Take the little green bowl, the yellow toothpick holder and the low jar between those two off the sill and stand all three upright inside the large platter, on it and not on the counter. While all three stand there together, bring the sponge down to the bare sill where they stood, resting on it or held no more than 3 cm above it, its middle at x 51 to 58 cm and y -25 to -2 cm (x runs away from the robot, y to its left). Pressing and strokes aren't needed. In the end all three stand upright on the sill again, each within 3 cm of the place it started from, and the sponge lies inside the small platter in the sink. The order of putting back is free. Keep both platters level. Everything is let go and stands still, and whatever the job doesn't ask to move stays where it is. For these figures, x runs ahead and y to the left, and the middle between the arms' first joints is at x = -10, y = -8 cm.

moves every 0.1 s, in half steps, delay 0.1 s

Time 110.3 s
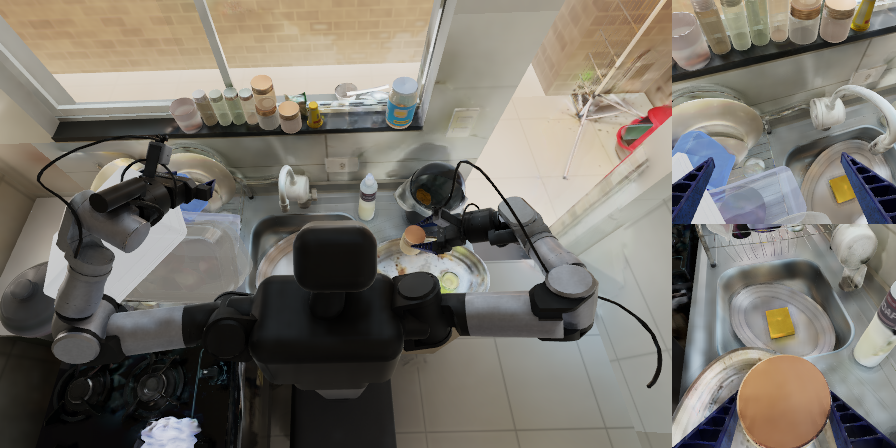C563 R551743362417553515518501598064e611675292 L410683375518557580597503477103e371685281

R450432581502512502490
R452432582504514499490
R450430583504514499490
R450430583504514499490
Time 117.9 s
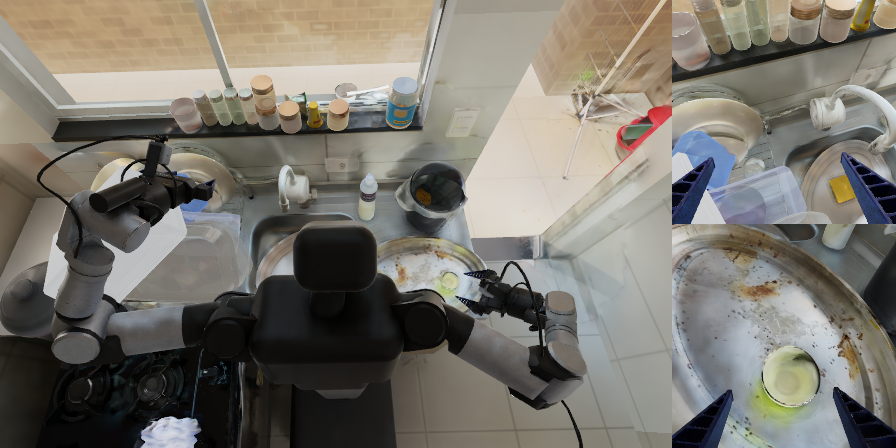C563 R596787335430552549545478587079e609708260 L410683375518557580597503477103e371685281

R498510488e495506491
hold
hold
hold
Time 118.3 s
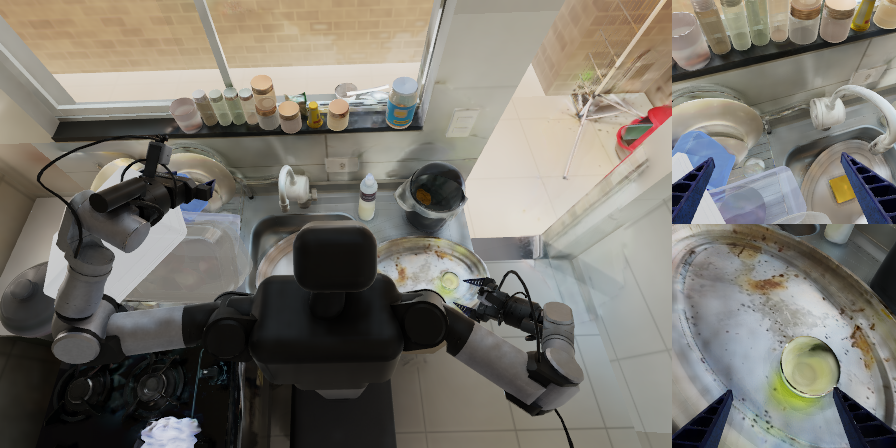C563 R596790332431552550547479586079e608709258 L410683375518557580597503477103e371685281

hold
R493502505500500500460
R483506511500500500460
R481508509500500500460
R485508508500500500479
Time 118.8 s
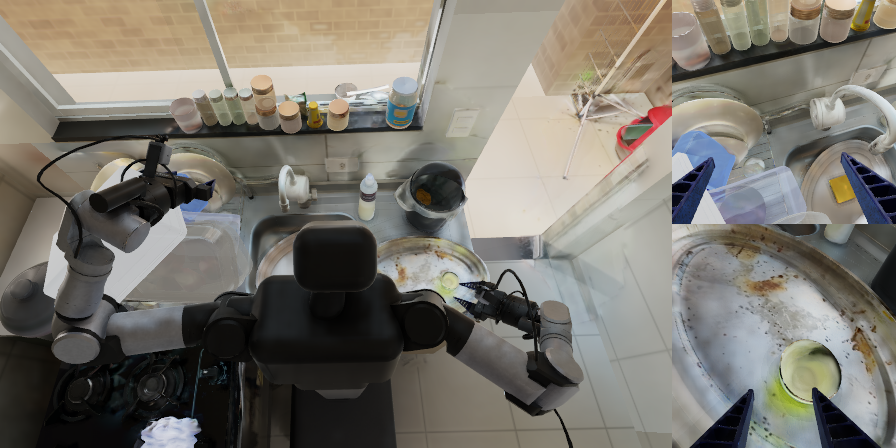C563 R594791333431552551547479586041e608710258 L410683375518557580597503477103e371685281

R489508508500500500492
R489508508
R480514513
R472518518
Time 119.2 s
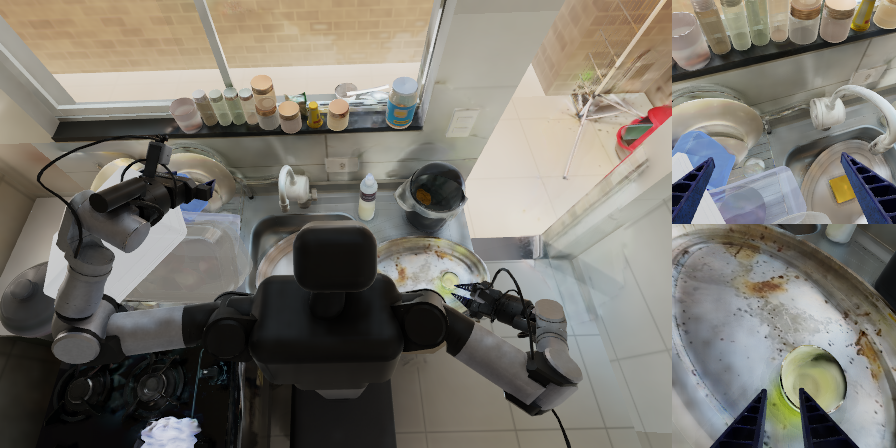C563 R592793335431552551547479586027e608711258 L410683375518557580597503477103e371685281

R480512513
R487508510
R487510510
R489506506500500500474
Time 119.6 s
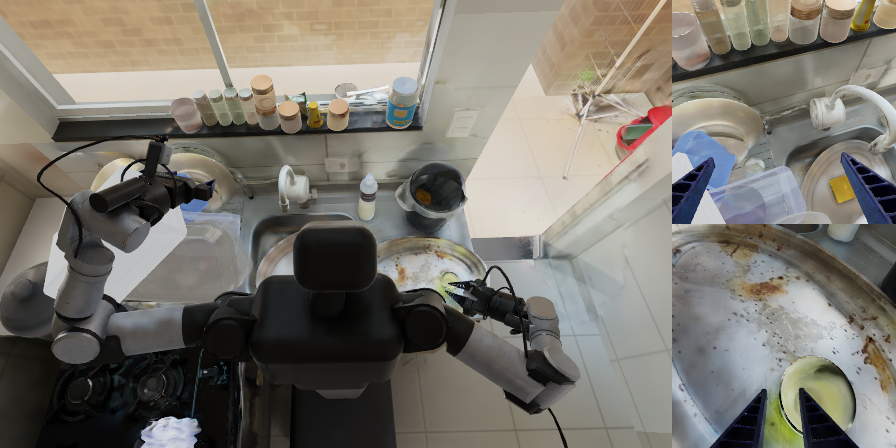C563 R588795338431552551547479586027e608712259 L410683375518557580597503477103e371685281

R494502503500500500474
R498500500500500500487
hold
hold
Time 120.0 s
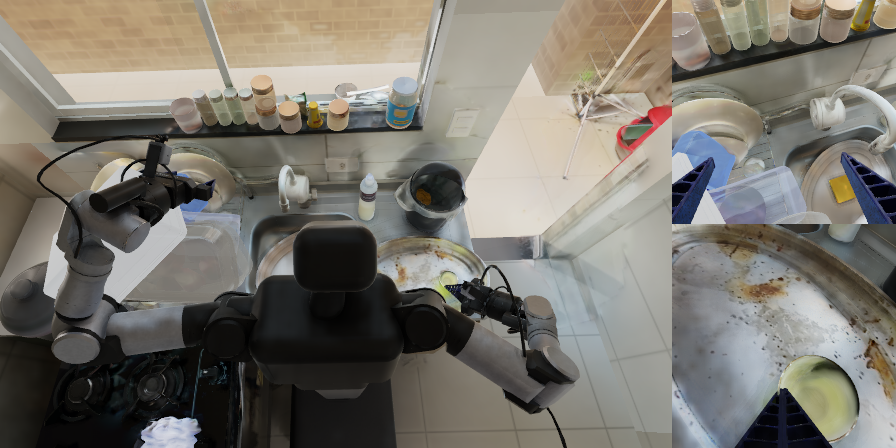C563 R587796338431552551547479586002e608712259 L410683375518557580597503477103e371685281

hold
R500478500
R500454500
R500466502
R500490500
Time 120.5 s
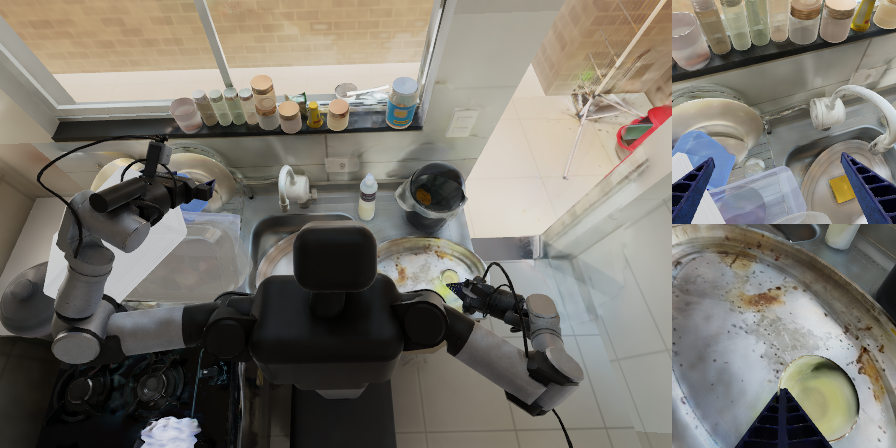C563 R587791338431552551547479586002e608709258 L410683375518557580597503477103e371685281

hold
hold
R487468518
R471438537500504500499
R458422553502506500499
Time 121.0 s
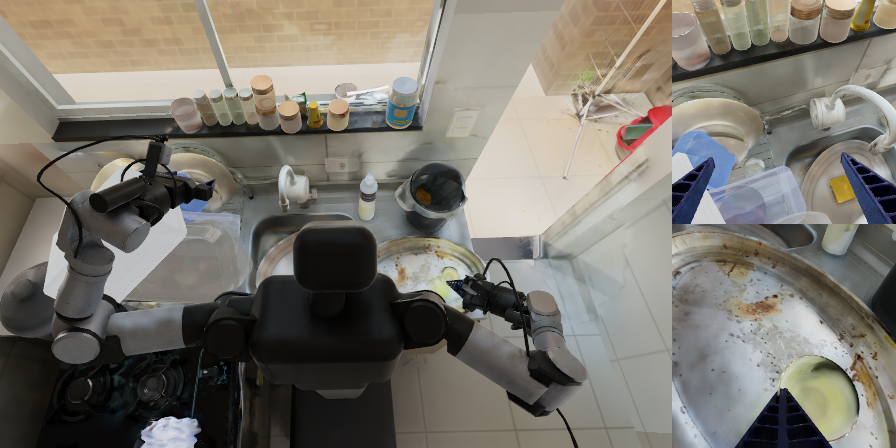C563 R586788339431552551548479585002e608707258 L410683375518557580597503477103e371685281

R450420556500508500499
R445422563500510500499
R441426566502508500499
R437428566502508500499
